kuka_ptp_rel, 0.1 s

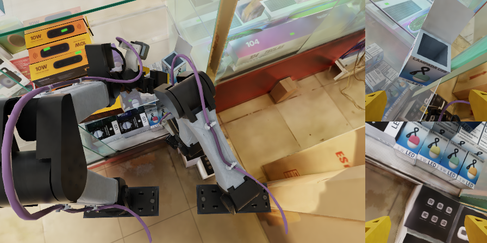R joints 33 147 33 55 6 -17, 273 -3 292, 47 19 -86, 69 -69 22, 75. L joints 3 94 42 6 47 6, 371 59 577, 52 -70 -49, -55 -71 44, 86. Camera 8 -5 1116, 35 -2 -94, -3 -100 1

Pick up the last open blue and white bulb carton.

R: PTP_REL {A1 -4.64, A2 -5.13, A3 -1.49, A4 -6.40, A5 -4.07, A6 -4.18}
R: GRIP(76.2)
L: PTP_REL {A1 -0.27, A2 0.53, A3 -1.21, A4 2.80, A5 -0.23, A6 3.99}
L: GRIP(86.8)
